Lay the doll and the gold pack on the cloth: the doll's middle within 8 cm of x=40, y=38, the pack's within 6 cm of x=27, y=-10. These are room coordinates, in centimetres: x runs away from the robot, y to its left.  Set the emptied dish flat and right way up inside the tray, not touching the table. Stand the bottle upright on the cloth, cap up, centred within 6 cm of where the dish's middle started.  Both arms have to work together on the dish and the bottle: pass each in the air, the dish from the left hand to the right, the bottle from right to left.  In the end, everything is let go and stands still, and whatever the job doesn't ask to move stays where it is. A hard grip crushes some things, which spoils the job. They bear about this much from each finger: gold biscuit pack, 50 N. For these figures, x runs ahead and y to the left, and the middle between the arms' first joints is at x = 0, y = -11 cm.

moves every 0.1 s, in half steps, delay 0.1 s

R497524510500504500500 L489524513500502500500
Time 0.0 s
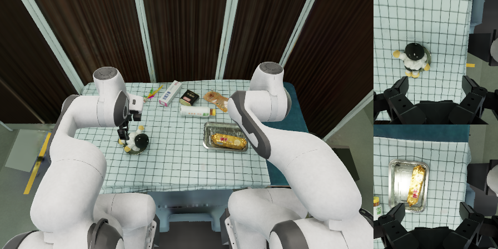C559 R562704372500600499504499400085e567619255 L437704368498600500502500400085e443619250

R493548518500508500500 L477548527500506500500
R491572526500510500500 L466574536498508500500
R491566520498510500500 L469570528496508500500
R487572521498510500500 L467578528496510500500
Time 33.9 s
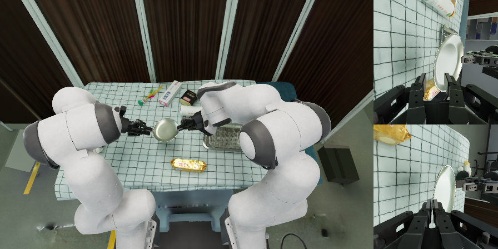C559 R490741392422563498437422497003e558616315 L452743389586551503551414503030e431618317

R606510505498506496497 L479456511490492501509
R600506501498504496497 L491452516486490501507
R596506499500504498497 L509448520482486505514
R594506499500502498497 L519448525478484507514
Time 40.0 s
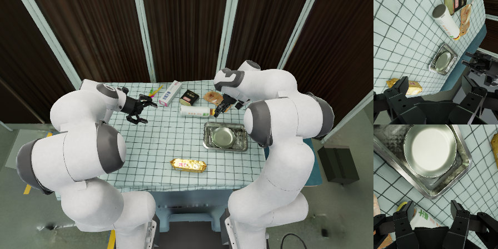C559 R540748420468594489438471427059e564621329 L459721400574567508555433550085e438612299

R437510557515450477500
R437510559515452477506
R437510561515452477500
R439510559515452477506
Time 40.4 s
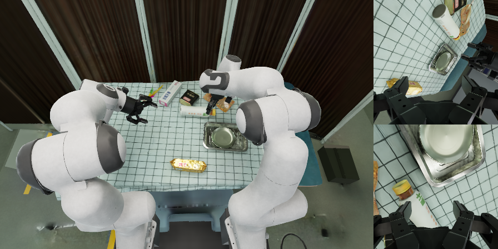C559 R530748426479597490453481414066e560624333 L459721400574567508555433550085e438612299

R445510557515456479500
R458508548513466483500
R468508542511470485500
R476506537509474486500
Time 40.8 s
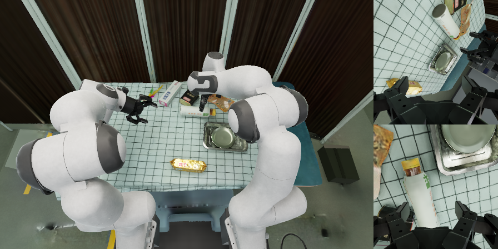C559 R520749433490599494474492404072e555628337 L459721400574567508555433550085e438612299

R480504533509478486500
R482502529507482488500
R485502525507484490500
R489502521505488490500
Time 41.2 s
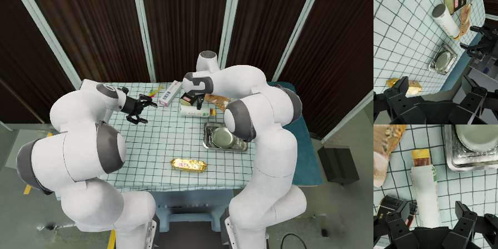C559 R516749437494600497483496401072e553630340 L459721400574567508555433550085e438612299

R491502520505488490500
R491502520505488490500
R489502519505488490500
R493500516505490490500
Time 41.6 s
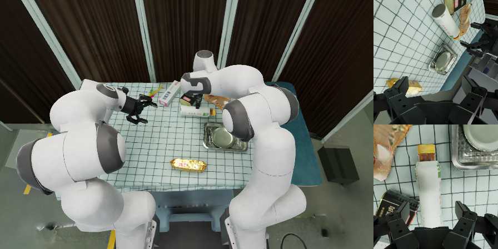C559 R514749439496600498489498401072e552631341 L459721400574567508555433550085e438612299

R497500512504494492500
R501500510502496492500
R504500508502496494500
R506500508502496494500
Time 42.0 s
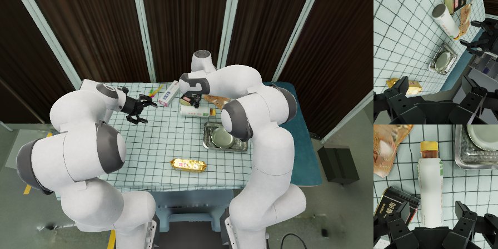C559 R512749440497600499491499400072e551632341 L459721400574567508555433550085e438612299

R506500508502498494500
R504500506502498494500
R502500504
hold
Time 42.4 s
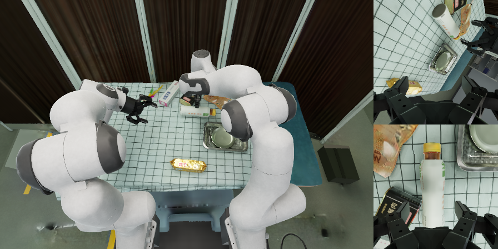C559 R513749440499600500493500400072e551632341 L459721400574567508555433550085e438612299

hold
hold
hold
hold
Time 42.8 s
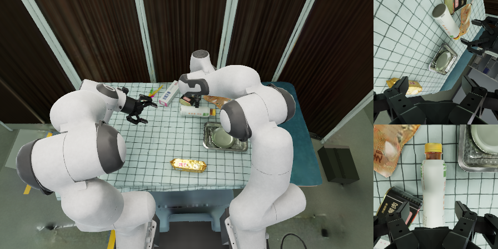C559 R513749441500600500493500400072e550632341 L459721400574567508555433550085e438612299

hold
hold
hold
R500530498
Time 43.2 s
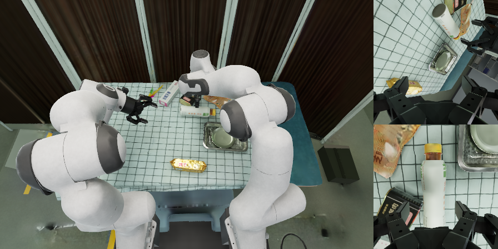C559 R513749441500600500492500400072e550632342 L459721400574567508555433550085e438612299

R500560498
R498586500
R498602502
R498608502
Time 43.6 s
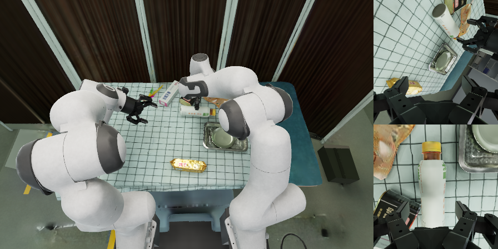C559 R513756440500600499492499400072e549635344 L459721400574567508555433550085e438612299

R498580504
R498564506
R498550508
R497536510
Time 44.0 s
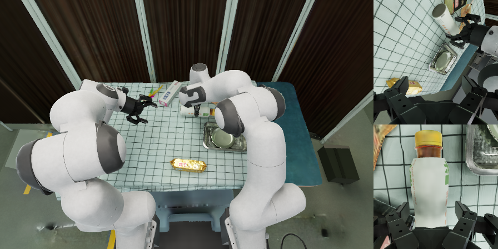C559 R513770439501600498492498400072e547640349 L459721400574567508555433550085e438612299

R497528510
R497518510
R497510510
R497504510
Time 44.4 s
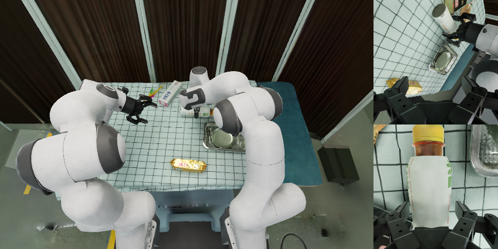C559 R513774439501600499492499400072e547643351 L459721400574567508555433550085e438612299

R498500508
R498500508
R500500506
R500502502502500500460
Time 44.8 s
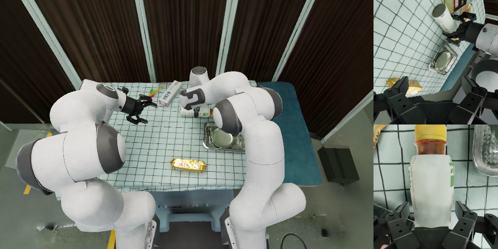C559 R513774440500600500492500400072e547643351 L459721400574567508555433550085e438612299

R500502500500500500460
R500502498500500500460
R500502498500500500460
R500502498500500500460
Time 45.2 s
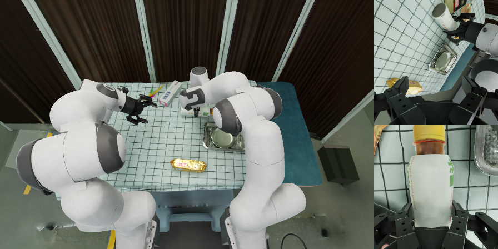C559 R513774441500600500492500400054e547643351 L459721400574567508555433550085e438612299

R500502498500500500460
R500502498500500500460
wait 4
R500490498
R500478498
R500444498
R500412498
R496378494494508502490
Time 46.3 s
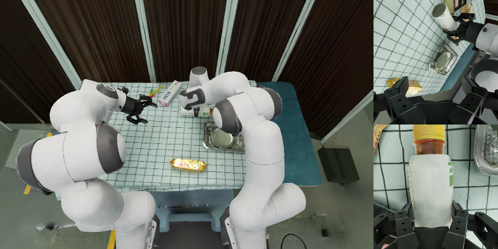C559 R513774441500600500492500400054e547642351 L459721400574567508555433550085e438612299

R491348490488514503490
R481338481480526507490
R469342472473534511490
R460372466467540512490
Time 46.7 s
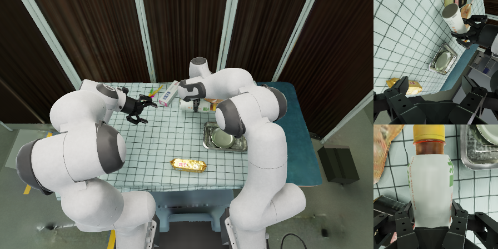C559 R512760440500600495484495401054e548638347 L459721400574567508555433550085e438612299

R454402462465542514490
R450434461463544514490
R448454463463544514490
R446464465463544516490
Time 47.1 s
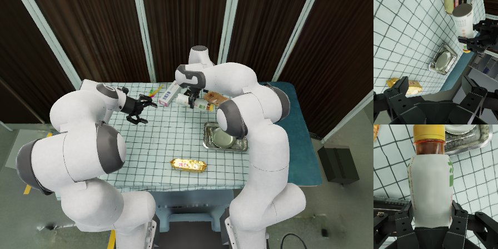C559 R507749435494598481463480409054e548636345 L459721400574567508555433550085e438612299

R443468471463544516490
R443466471463544518490
R443462473463544518490
R443458473463544518490
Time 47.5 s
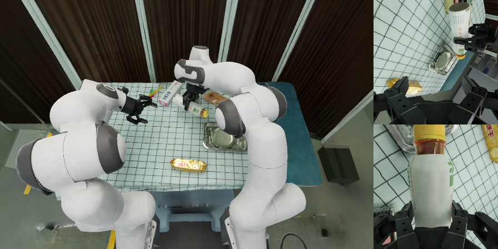C559 R501749430484594469444465425054e548639348 L459721400574567508555433550085e438612299

R443454473463544520490
R441452473463544520490
R441452471463544520490
R441450471463542520490
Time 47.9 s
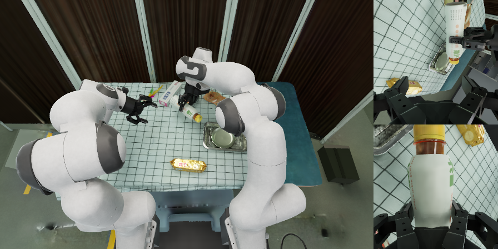C559 R495750426471587460431452446054e548641350 L459721400574567508555433550085e438612299

R439450471463542520490
R442448469463542522490
R442448467463544522490
R444446463461544522490
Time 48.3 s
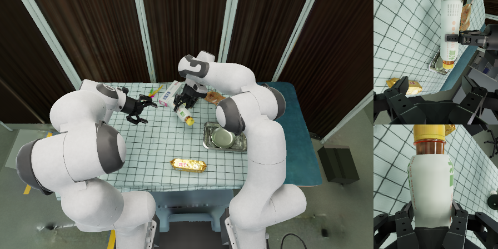C559 R488749423457578455424442472054e549642351 L459721400574567508555433550085e438612299

R444446461463544522490
R444444463463544522490
R444444465465544520490
R446442467467544520490
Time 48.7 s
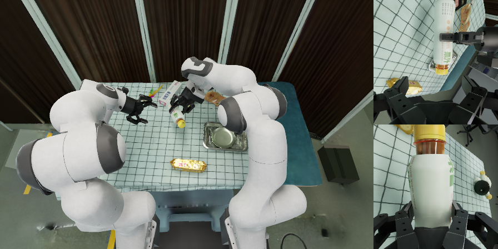C559 R481749418442567453424435501054e550643352 L459721400574567508555433550085e438612299

R449440469471540519490
R459438474477534517490
R465434476483528515490
R469432480485524515490
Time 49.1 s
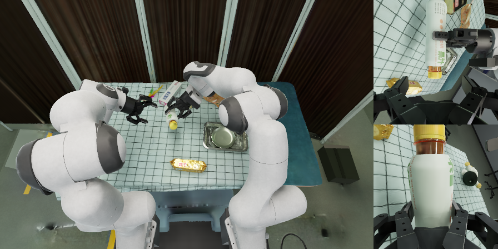C559 R475750415431558456429434525054e551642351 L459721400574567508555433550085e438612299

R471432480487522515490
R473432483487522515490
R477436487491518514490
R477436487491516514490
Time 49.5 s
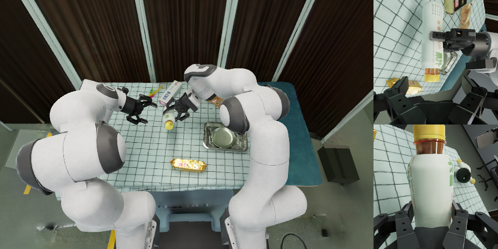C559 R473750413426554460433435537054e551641350 L459721400574567508555433550085e438612299

R477436487491516514490
R478436491495514514490
R482436493497510514490
R486436495499506514490
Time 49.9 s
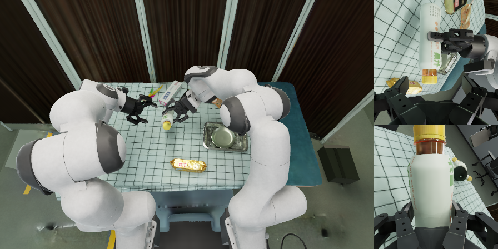C559 R471750411423551462436437544054e552640350 L459721400574567508555433550085e438612299

R488436497501504512490
R488436499501504512490
R486436499501504512490
R488442497501502510490
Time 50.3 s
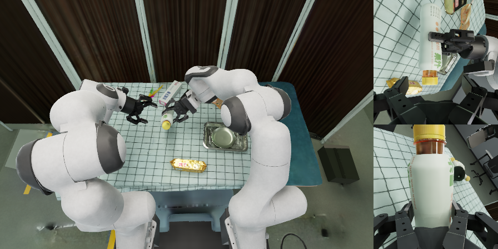C559 R471748411422550463438436545054e552639349 L459721400574567508555433550085e438612299

R494458494502500508490
R498478492
R500494494
R502506496
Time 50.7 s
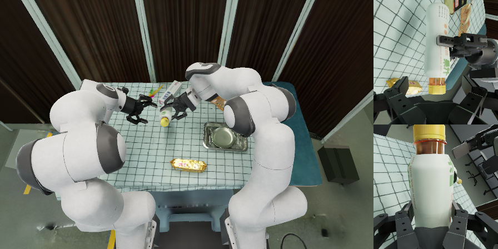C559 R469741411420548465441433545054e553635346 L459721400574567508555433550085e438612299

R500510500
R498508504
R498506506
R498504506
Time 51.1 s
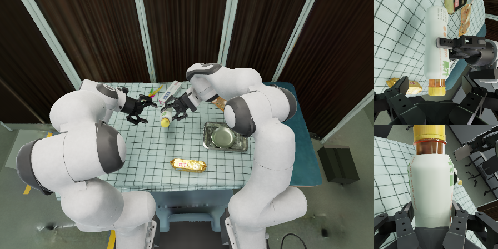C559 R470741410420547464441434546054e554635346 L459721400574567508555433550085e438612299

R498504508
R498504508
R498502508
R498500506
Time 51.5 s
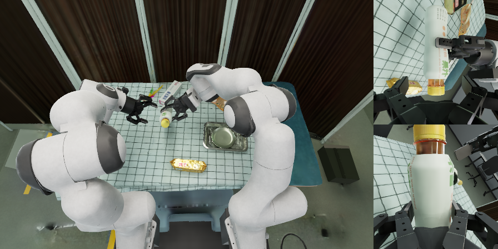C559 R470741410419547464441433545054e554636346 L459721400574567508555433550085e438612299

R498500504
hold
hold
hold
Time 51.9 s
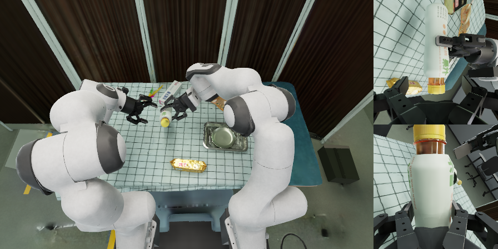C559 R469741411419547464441433545054e554636347 L459721400574567508555433550085e438612299

hold
L524518503500502500500
L546534504
L552538507
L560548507
L554550509500504500500
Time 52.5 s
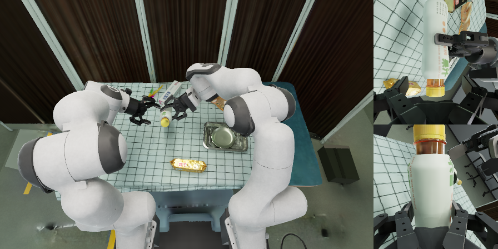C559 R469741411419547464441433545054e554636347 L463724400574567508555433550085e439613300

L548548510
L537540512
L531536512
L527530511
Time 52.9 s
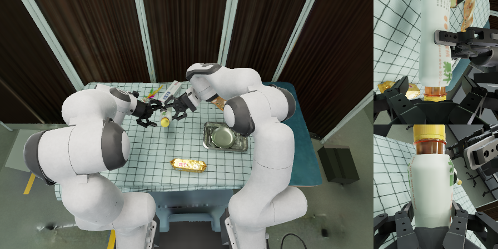C559 R469741411419547464441433545054e554636347 L470729400574567507555433550085e439613303

L525526511
L524524509
L524524509
L522524509
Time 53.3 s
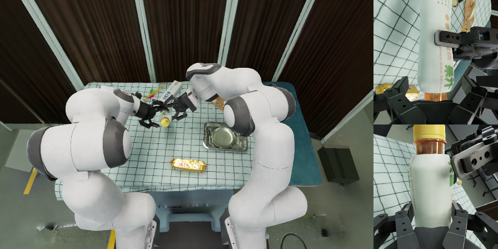C559 R469741411419547464441433545054e554636347 L472731401574567507555433550085e440614305

L522524509
L518522507
L516518507
L512514507
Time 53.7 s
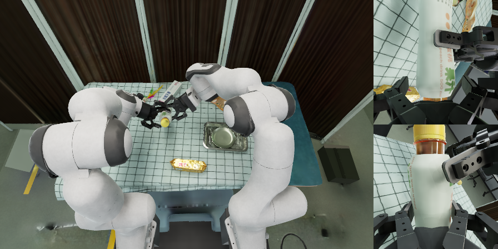C559 R469742411419547464441433545054e553636347 L474733401574567506555433550085e440614307

L510512507
L510510508502502500460
L510510507500502500460
L508508506500500500460
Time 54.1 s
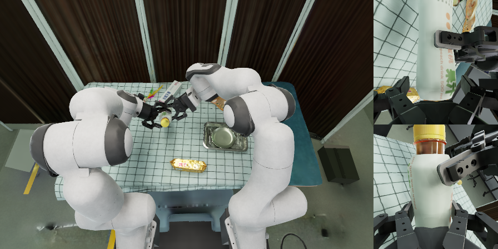C559 R469742411419547464441433545054e553636347 L475734401574567507556433549077e440614307

L504504506500500500460
L500498508500500500460
L498500506500500500460
L498500506500500500460
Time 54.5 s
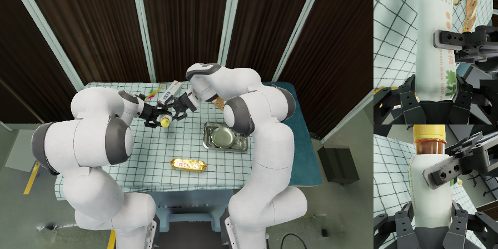C559 R470742411419547464441433545054e553636347 L476735401574567507556433549057e440614308

L498500506500500500460
L498500506
L498500506
L498500504
L496500504
L496500504
L496500504
L496500504
L496500504
L496500504
L496500504
L496500504
L496500504
R498498498500500500531 L496500504
R498498498500500500531 L496500504
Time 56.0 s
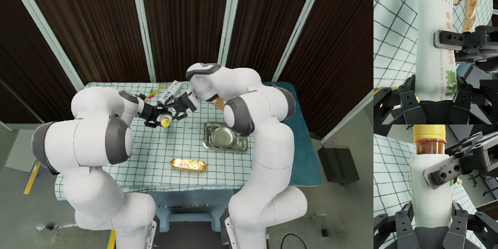C559 R470742411419547464441433545054e553636347 L476735401574567506556433549057e440615308

R498498498500500500531 L496500504
R502504502500502498523 L498496502
R510510507500502498514 L500490498
R512516507 L502486496
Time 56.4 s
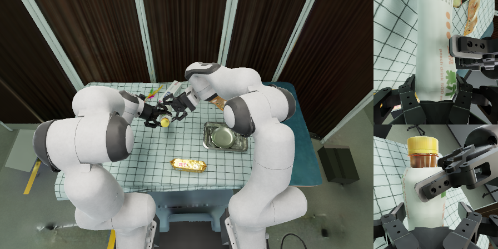C559 R468739410419546463441432544083e553635346 L475737402574567506556434550057e440615310

R512518505 L502482496
R510518505 L502484496
R508514504 L502484494
R502512506 L502486492
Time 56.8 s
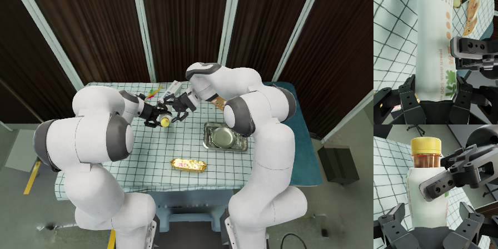C559 R469740410419547464441433545085e553635346 L475736403574567507556434550057e440615310

R500508506 L502488492
R498508506 L503492490
R496506504 L501498490
R519488515 L501502490
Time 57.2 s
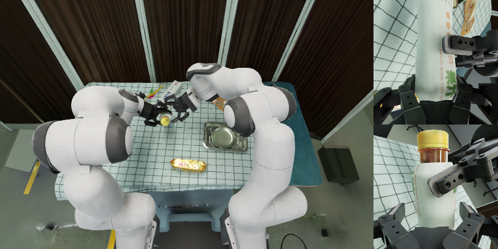C559 R470741410419547464441433545085e554636346 L475734403574567507556433549057e440615309

R545472526 L499504490
R545472524 L498502494
R561458523 L475498489484500501490
R567448517 L451494483470500500490
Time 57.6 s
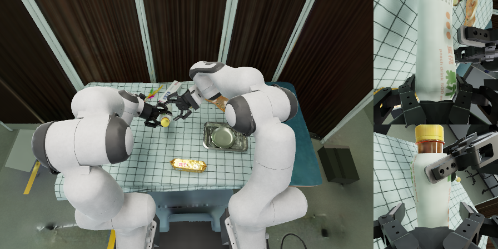C559 R474740414419547466442433546085e555636347 L475735401574567506556433549057e440615309

R556450509 L448492489470498500490
R560438507 L442490499468496498490
R562430503496496498500 L444490503464496498490
R558430501496496498500 L452494506464496498490
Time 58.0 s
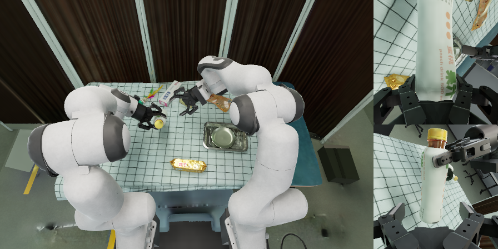C559 R482734418418547467443432545085e558634346 L468733396574567496556441558057e438615309

R564424501496496498500 L448500507460498500490
R566420499496494498500 L444504507456498500490
R558428497496494496500 L447508509460498500490
R550436497496496496500 L439508509456498500490
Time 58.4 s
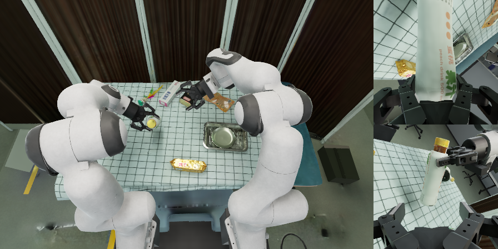C559 R491725421418546466443432545085e561631343 L459731393575565485556452568057e436616311

R542446494496496496500 L432508507450498499490
R529462489496496498500 L422506502444498499490
R519474487496494498500 L416506502442498499490
R511484485496494498500 L412506504442498499490
